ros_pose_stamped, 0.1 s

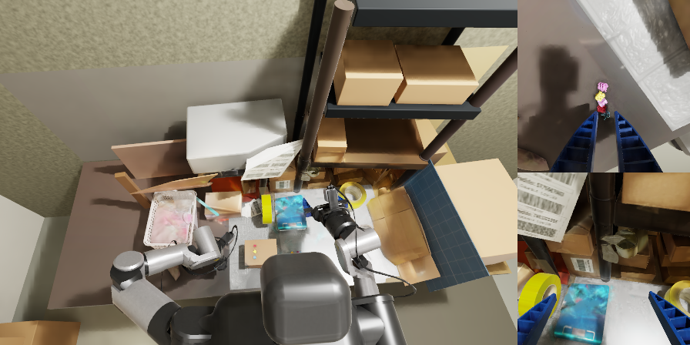R 442 -202 289, 82 16 -55, 18 -98 -3, 102. L 278 223 50, 1 0 -100, -60 -80 0, 19. Camera 12 51 1300, 49 -3 -87, -7 -100 -1
right_pose: {position: {x: 0.4419, y: -0.2024, z: 0.2892}, orientation: {x: -0.877, y: -0.070, z: -0.472, w: 0.055}}
right_gripper: {position: 0.1022}
left_pose: {position: {x: 0.2781, y: 0.2234, z: 0.0502}, orientation: {x: -0.949, y: 0.315, z: -0.002, w: 0.001}}
left_gripper: {position: 0.0185}

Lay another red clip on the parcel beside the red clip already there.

left_pose: {position: {x: 0.2738, y: 0.2331, z: 0.0269}, orientation: {x: -0.963, y: 0.270, z: 0.001, w: 0.000}}
left_gripper: {position: 0.0181}
